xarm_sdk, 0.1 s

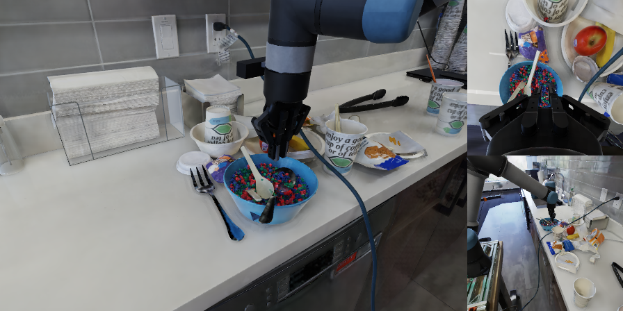R 546 333 105, 4 -1 -100, 10 -99 1, 15. Camera 194 658 361, 73 -47 -50, -54 -84 0
arm.set_servo_cartesian([545.9, 332.8, 105.5, 179.4, -2.3, 5.8])
arm.set_gripper_position(150)

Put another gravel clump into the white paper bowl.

arm.set_servo_cartesian([508.4, 328.2, 102.4, 180.1, 0.1, 10.0])
